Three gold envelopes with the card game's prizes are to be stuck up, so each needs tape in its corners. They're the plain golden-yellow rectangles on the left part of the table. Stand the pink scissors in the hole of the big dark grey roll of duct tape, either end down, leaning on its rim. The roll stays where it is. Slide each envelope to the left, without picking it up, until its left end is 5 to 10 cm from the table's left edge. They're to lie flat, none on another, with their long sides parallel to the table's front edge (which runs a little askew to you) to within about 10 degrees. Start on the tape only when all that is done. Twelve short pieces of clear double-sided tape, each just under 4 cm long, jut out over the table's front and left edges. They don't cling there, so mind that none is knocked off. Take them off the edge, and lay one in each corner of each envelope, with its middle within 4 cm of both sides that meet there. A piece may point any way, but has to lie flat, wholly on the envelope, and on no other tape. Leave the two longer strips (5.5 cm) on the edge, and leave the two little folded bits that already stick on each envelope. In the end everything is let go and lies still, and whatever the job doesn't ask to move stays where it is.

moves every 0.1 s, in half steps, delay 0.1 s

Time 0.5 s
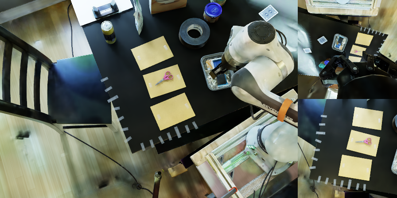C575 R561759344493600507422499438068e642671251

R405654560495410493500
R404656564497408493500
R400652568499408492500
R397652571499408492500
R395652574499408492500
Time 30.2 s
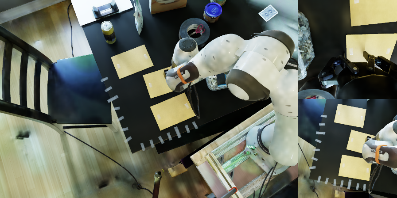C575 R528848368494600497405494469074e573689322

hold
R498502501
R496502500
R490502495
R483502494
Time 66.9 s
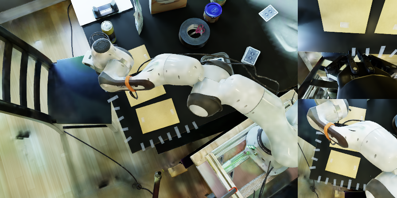C575 R436846365485599493544500410031e549743322

R498504501
R500504500
R502504499
R504504499
R506504498
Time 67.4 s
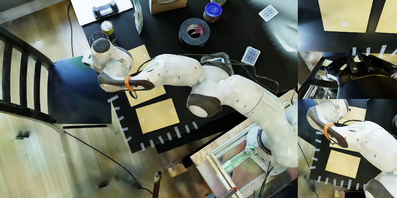C575 R435846365485599493543500410031e549745322

R504504499
R506504498
R506504498
R506504498
R506504498
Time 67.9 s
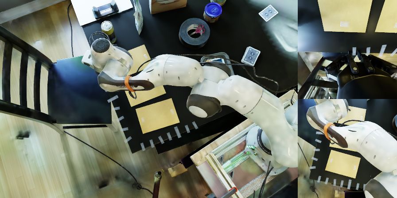C575 R435846365485599493542499409031e549745322

R506502498
R506498498
R506498498
R506498498
R506498498502500499479
R506498498502500499479
R506498498501500497481
R506498498501500497491
R506498500
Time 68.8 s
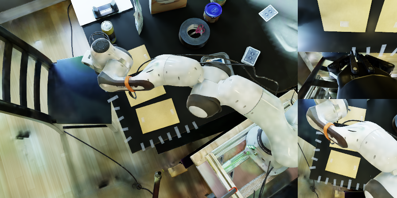C575 R435846365485599493542500409013e549745322

R506498500
R506498500
R506498500
R506498500
R506498500
R506498500
R506484500
R506470500
R512458510504500499490
R517444521505500502490
R536440561513500506490
R554442597519500510490
R569454615523500510490
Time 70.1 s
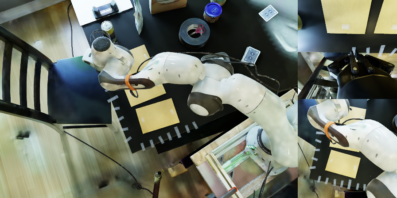C575 R437843369485599495541502409013e550740323

R576464615523500510490
R568474596521496509490
R560478578519494510490
R541488551516494509490
R526496535514494508490
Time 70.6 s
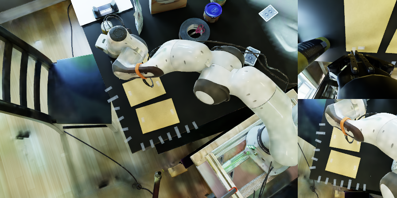C575 R449842389480598507537514408013e555730330

R510496515510492505490
R500494506508492505490
R493486505508492505490
R493486505507492506490
R495486504506494504490
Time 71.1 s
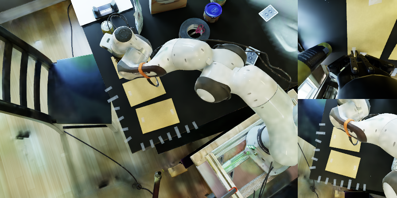C575 R452845392479597510537517409013e556729331

R495486504506494504490
R495486504506494504490
R495486504506494504490
R495486504506494504490
R495486504505494502490
R497488503503496503490
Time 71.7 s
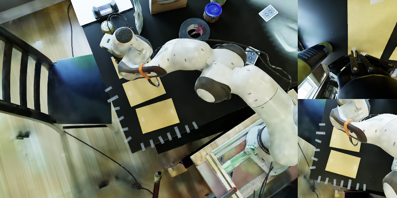C575 R452845392478597511538519409013e556729331

R499488503
R501488502
R501490502
R503494501
R502498499
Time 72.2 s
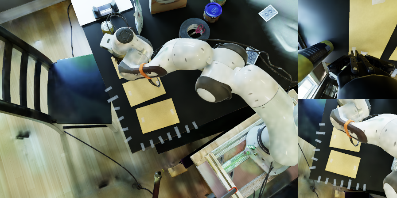C575 R451843392477597512539520410013e556728331

hold
hold
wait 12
R499504503
R499508503
R498508501500500500514
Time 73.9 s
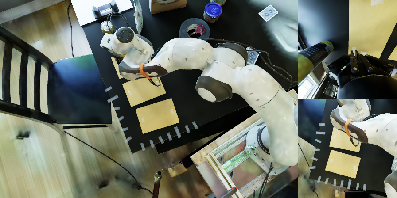C575 R452843392477597512539520410013e556727331

R498508501500500500512
R498508501500500500512
R498508501
R498508501
R496508501
